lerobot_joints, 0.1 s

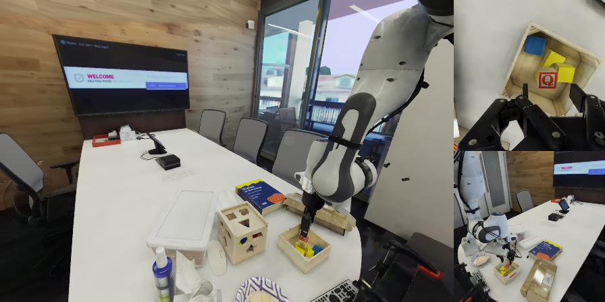R joints -5 32 0 -147 0 179 -27, 419 -34 106, 0 0 -100, -35 94 0, 60. Camera 165 500 597, 77 -53 -35, -56 -83 2
{"j1.pos": -5.4, "j2.pos": 31.6, "j3.pos": 0.2, "j4.pos": -146.5, "j5.pos": -0.1, "j6.pos": 178.7, "j7.pos": -26.7, "grip.pos": 68}

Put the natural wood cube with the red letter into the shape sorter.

{"j1.pos": -4.8, "j2.pos": 35.9, "j3.pos": 0.1, "j4.pos": -144.4, "j5.pos": 0.1, "j6.pos": 180.7, "j7.pos": -26.3, "grip.pos": 68}
